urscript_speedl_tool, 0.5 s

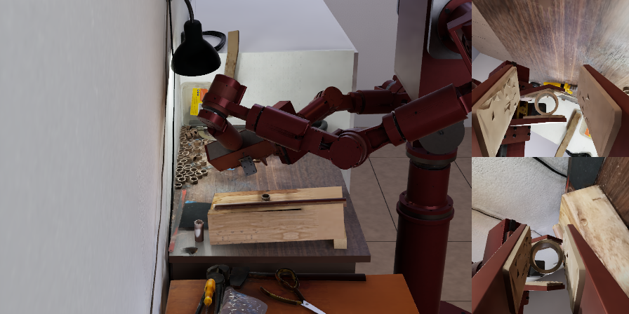R 53 755 1741, -70 29 -65, 41 91 -4, 19. L 47 754 1686, 35 65 68, -91 40 8, 35. Camera 890, 0 40 92, 100 0 0

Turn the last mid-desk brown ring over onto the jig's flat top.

speedl(in_tool([0.001, 0.000, 0.000, 0.00, 0.00, 0.00]), a=5) # right
rq_move(237) # right
speedl(in_tool([-0.038, -0.004, 0.034, 0.00, -0.03, -0.01]), a=5) # left
rq_move(149) # left
